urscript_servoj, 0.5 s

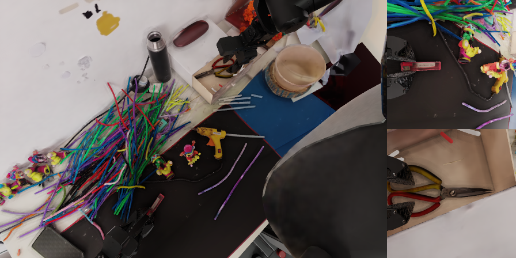R joints -81 -55 112 -107 -53 46 1, 445 -253 17, 32 10 -94, 89 -37 26, 28. L joints 38 52 11 -92 7 -18 -62, 224 334 10, 14 -69 -71, -98 -20 0, 16. Camera 159 195 754, 23 -21 -95, -68 -73 0
servoj([-1.4143, -0.9615, 1.9607, -1.8684, -0.9206, 0.8022, 0.0095]) # right
rq_move(176) # right
servoj([0.6592, 0.9015, 0.1886, -1.6020, 0.1248, -0.3060, -1.0767]) # left
rq_move(210) # left

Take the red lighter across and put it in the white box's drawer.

servoj([-1.4641, -1.0229, 1.9516, -1.9696, -0.9398, 0.8613, 0.0120]) # right
rq_move(178) # right
servoj([0.7779, 0.9336, 0.3174, -1.7431, 0.1787, -0.2300, -1.1029]) # left
rq_move(255) # left
